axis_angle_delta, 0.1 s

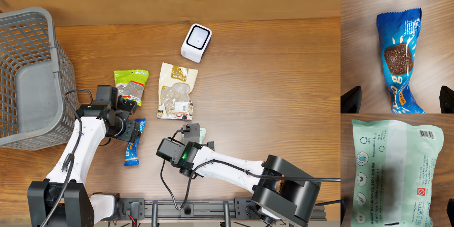R 196 -21 32, 36 -12 -92, 2 -99 13, 99. L 248 203 84, 7 -20 -98, -29 -94 17, 73. Camera 33 34 904, 33 3 -95, -1 -100 -3

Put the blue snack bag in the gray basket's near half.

right position: 0.4 0.9 3.8; rotation: 0.93 -0.37 0.00 2.8; gripper: 9.9
left position: 0.0 0.0 0.0; gripper: 7.2
